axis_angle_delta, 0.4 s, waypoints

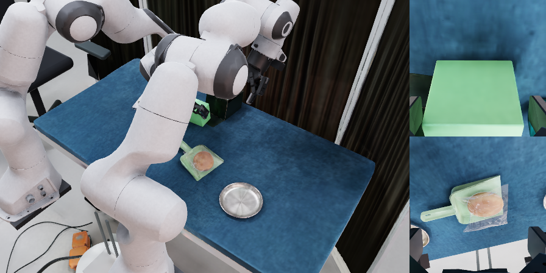R 585 -136 212, -56 13 -82, -29 -95 5, 85. L 567 50 50, 51 2 -86, -11 99 -4, 85. Camera -305 -687 1016, 57 45 -69, 62 -79 0

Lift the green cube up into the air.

right position: 0.0 0.0 0.0; rotation: 0.28 0.92 -0.27 0.4
left position: 0.0 -0.1 0.0; rotation: -0.46 0.59 0.66 0.6; gripper: 8.5
